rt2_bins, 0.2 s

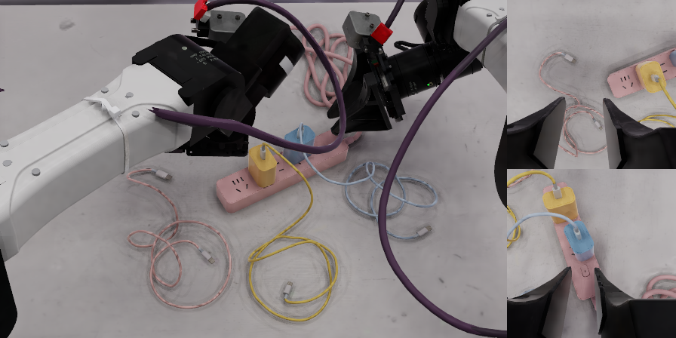R 451 -142 93, -9 91 -40, 99 10 -1, 24. L 378 44 149, 64 16 -76, 5 -98 -17, 41. Camera -85 9 760, 56 -4 -83, -5 -100 1

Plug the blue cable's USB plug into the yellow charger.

0 128 128 128 128 128 128 184 130 107 132 123 109 148 149
